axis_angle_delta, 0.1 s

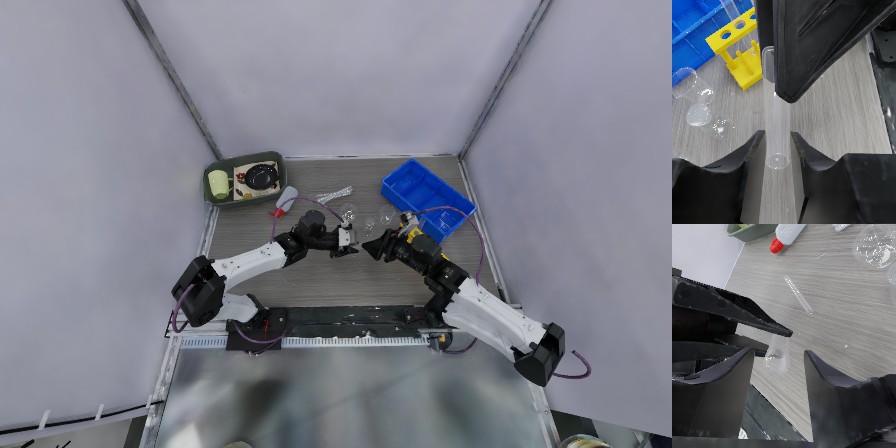R 192 -88 211, 69 67 -27, 41 -67 -62, 45. L 199 -42 178, 5 -94 -35, -98 1 -18, 20. Camera -165 6 966, 50 2 -87, -1 -100 -3

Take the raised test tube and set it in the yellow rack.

right position: 0.0 0.0 0.1; rotation: 0.55 -0.83 -0.02 0.3
left position: 0.2 0.0 0.2; rotation: -0.28 -0.80 0.53 0.4; gripper: 0.0
